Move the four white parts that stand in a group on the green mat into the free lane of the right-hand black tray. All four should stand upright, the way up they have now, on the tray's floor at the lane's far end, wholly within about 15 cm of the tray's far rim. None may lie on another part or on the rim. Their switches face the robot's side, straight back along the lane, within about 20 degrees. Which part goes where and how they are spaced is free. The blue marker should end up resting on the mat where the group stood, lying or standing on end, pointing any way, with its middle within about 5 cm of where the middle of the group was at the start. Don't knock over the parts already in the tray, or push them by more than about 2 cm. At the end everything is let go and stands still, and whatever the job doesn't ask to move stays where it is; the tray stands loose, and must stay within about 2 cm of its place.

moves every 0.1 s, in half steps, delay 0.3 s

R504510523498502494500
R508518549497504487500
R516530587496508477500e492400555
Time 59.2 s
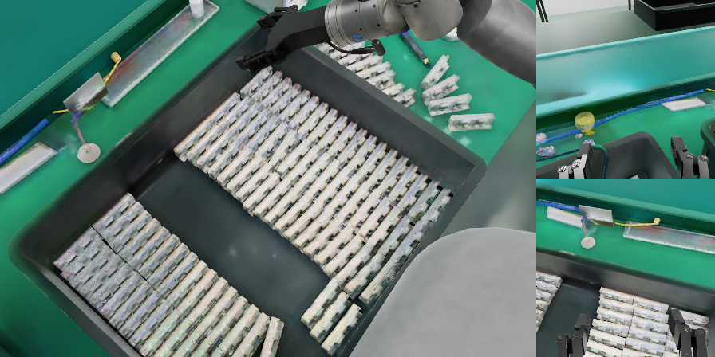C564 R494646372425560528536502593072e616630331 L394643247442524578580499560072e492664159

R521538612493512471500e483364566
R541542619496510466500
R549536609498506467500
R549528585496502471500
R551526564496498471500
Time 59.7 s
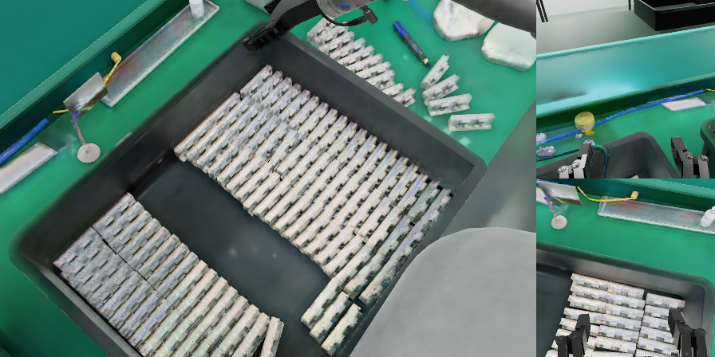C564 R500656392442576528541498591072e612614341 L394643247442524578580499560072e492664159

R571528550498492467500e486462515
R580528533498488467500e497456508
R599524519501484467500
R607524504499480466500
R620528488499476463500
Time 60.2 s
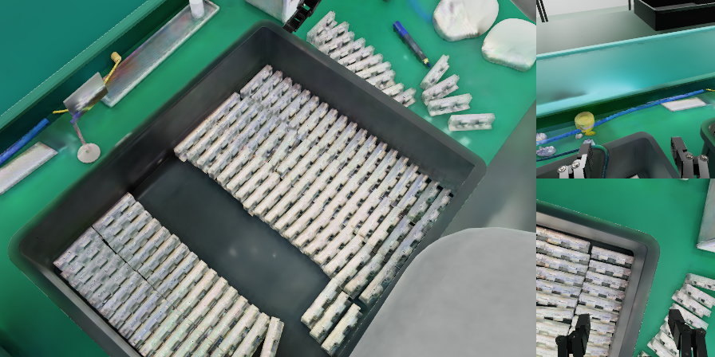C564 R515665406464590524535490593072e605609346 L394643247442524578580499560072e492664159

R623528476499472466500
R629528471498472464500
R631530470499472463500
R624530468498472464500
R624530468498472464500
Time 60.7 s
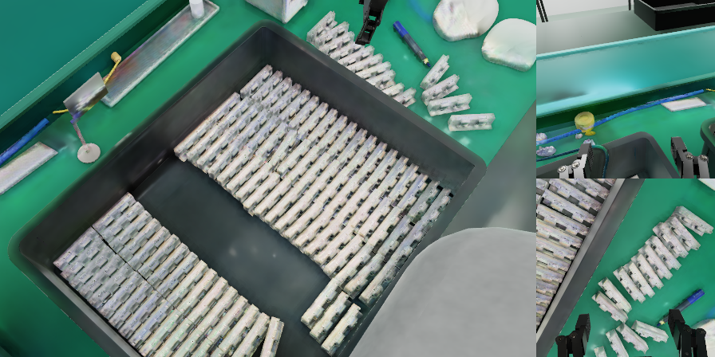C564 R548672405492598518506482598072e614599342 L394643247442524578580499560072e492664159

R601526472499478472500
R584522477497484476500
R553514485498488483500
R533508489499492490500e502474493
R516504494e499478496
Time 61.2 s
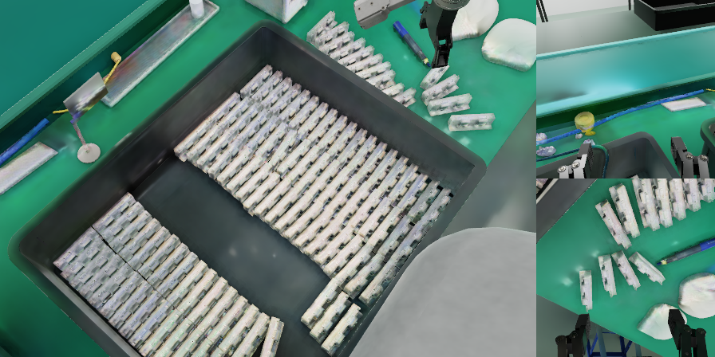C564 R574678399513597519481484597072e621590336 L394643247442524578580499560072e492664159

R510502496
hold
hold
hold
hold
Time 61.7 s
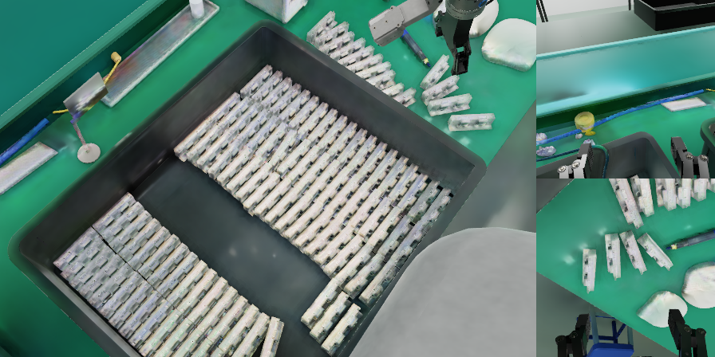C564 R580680397519596519475486596072e622586334 L394643247442524578580499560072e492664159

R516520497500502506462
R533538492501504510462
R567568486501508513474
R583590480502510520492
R599598476500512521500
R599596476499512520500
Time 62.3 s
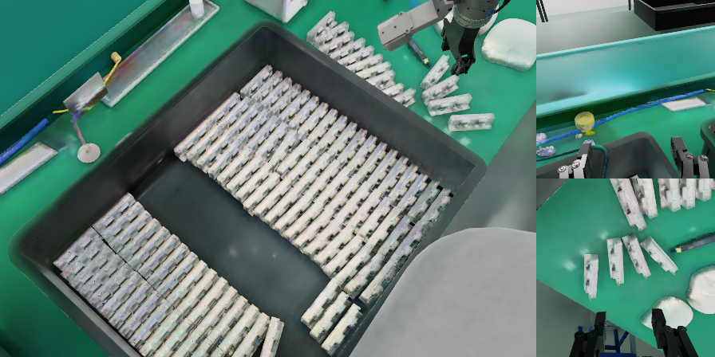C564 R583686396513597519478484596039e624584332 L394643247442524578580499560072e492664159

R589586480499512517500
R578574482499510514500
R552552486499506508500
R536534489500504503500
R514516495e491502511
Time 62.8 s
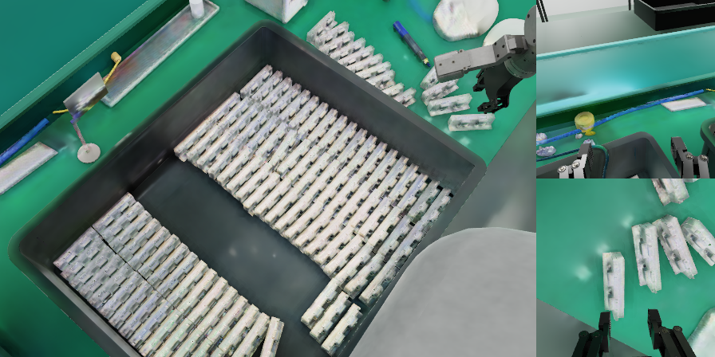C564 R604709391494598520490479597035e626582329 L394643247442524578580499560072e492664159

R507506496e491498508
R504502499
hold
hold
hold
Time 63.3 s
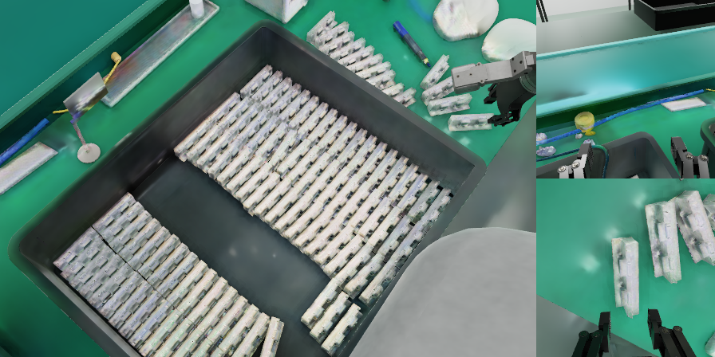C564 R610715389492598520494479598035e624584331 L394643247442524578580499560072e492664159

hold
R498510504
R497520505
R497532505
R498540507
R498540507
R500538506
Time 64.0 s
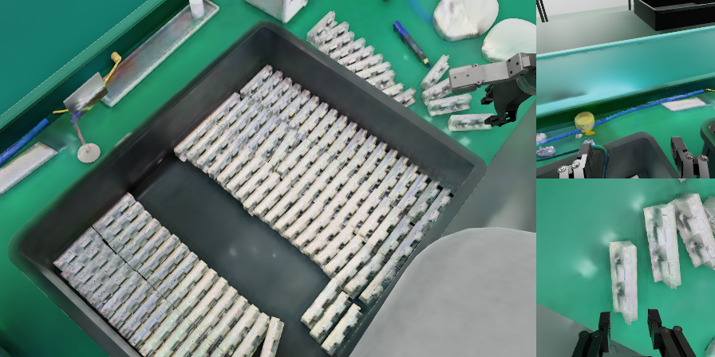C564 R609718391491597521494479598035e623587333 L394643247442524578580499560072e492664159

R501528504
R501520501
R501510501500500500465
R501504499500500500465
R503500500500500500478
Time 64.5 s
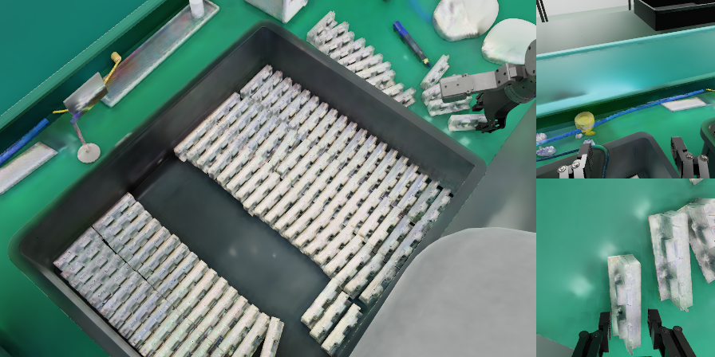C564 R608726392492598520493479598035e620592337 L394643247442524578580499560072e492664159

R501500499500500500479
R501500499499500499479
hold
hold
hold
R502484496
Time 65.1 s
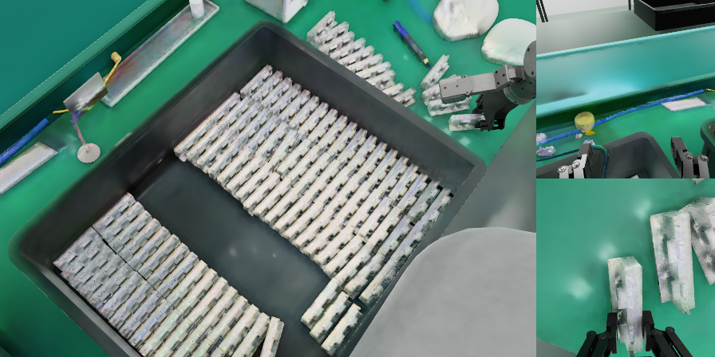C564 R609727393492598520494479598022e620592337 L394643247442524578580499560072e492664159

R503468492
R492438499503496500490
R479420503504494502490
R448408522507488505490
R426406534508480503490
R404404548511476504490
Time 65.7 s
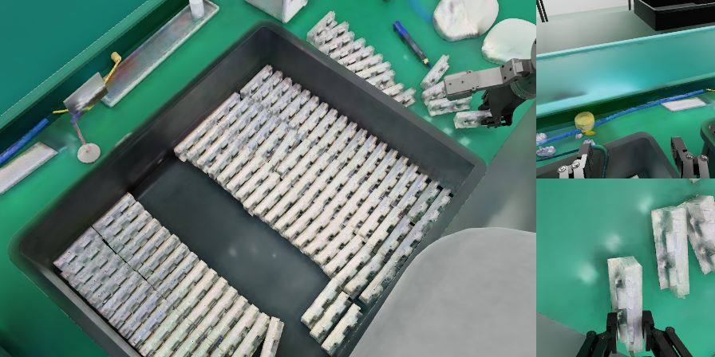C564 R608716391492598520491479597022e623587333 L394643247442524578580499560072e492664159

R399404552511476504490
R392408544512474505490
R391414537512474505490e493490504
R387430523510476505490e489498512
R388444509507478502490
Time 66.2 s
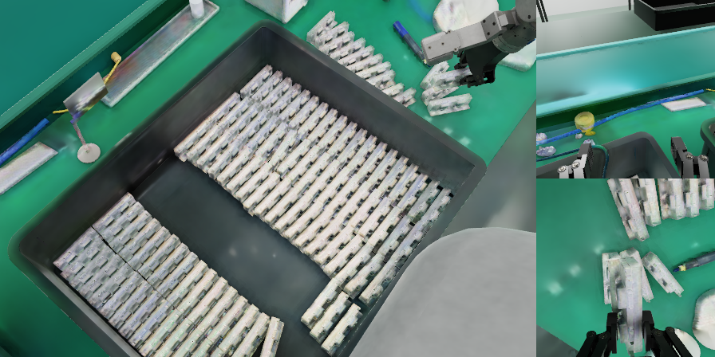C564 R586693401486596525471472591022e626581329 L394643247442524578580499560072e492664159

R376462490505478503490
R369468482507476505490
R365480468504476504490
R361488457504480504490
R357496450502480506490
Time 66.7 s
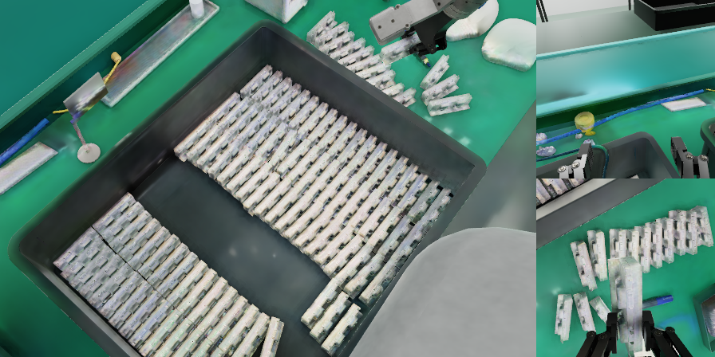C564 R560681402480594528455466582022e623584332 L394643247442524578580499560072e492664159

R357496447502478506490
R362500446501480504490
R363504445500482503490
R365512441497484503490
R369518439497486503490
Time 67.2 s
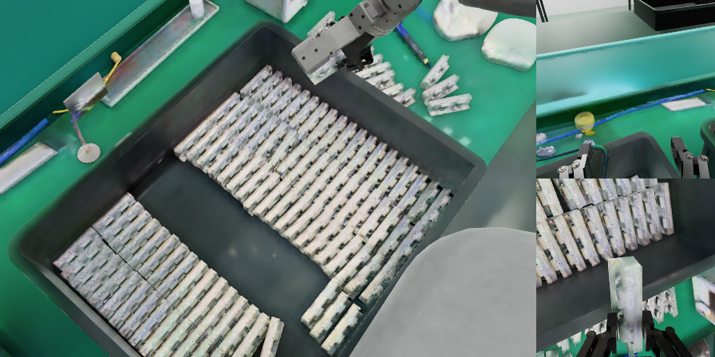C564 R524680390473593526440463571022e612600342 L394643247442524578580499560072e492664159

R376528436496486498490e401580521
R380534430495488497490e390568514
R381542426489492496490
R388548428489492494490
R391552428491492492490
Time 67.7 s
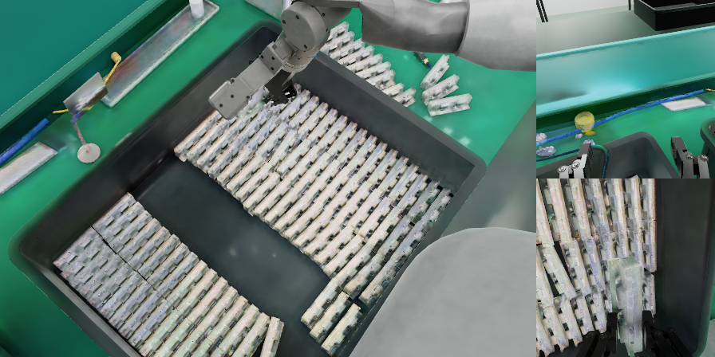C564 R492687374472594520431465564022e589620348 L394643247442524578580499560072e492664159

R394554425491494492490
R409546436492496494490e393502485
R424540447493496493490e407490486
R450522477500498494490
R467512484499498499490
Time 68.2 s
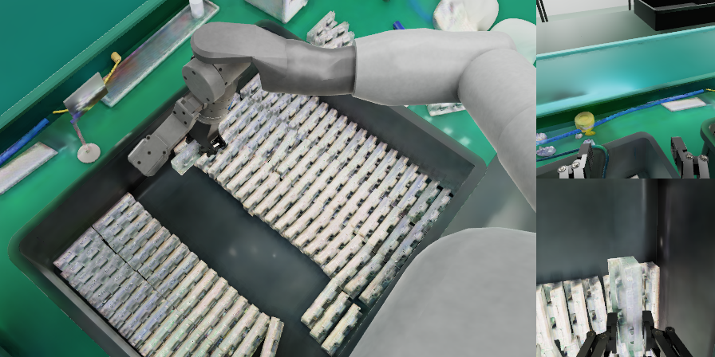C564 R465701354477597508425477562022e562630347 L394643247442524578580499560072e492664159

R485504495
R494498500
hold
hold
hold
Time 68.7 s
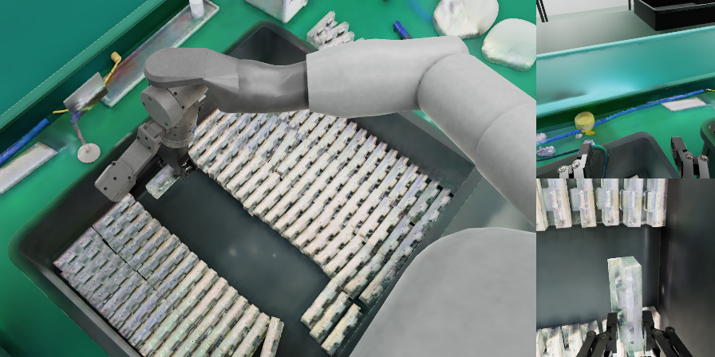C564 R458705351480598508424479561022e551629344 L394643247442524578580499560072e492664159

R493510507
R487524512500504500490
R482544516500506500490
R479556516500506500490
R490556509e474508483
R496548504e481506487
R501532507
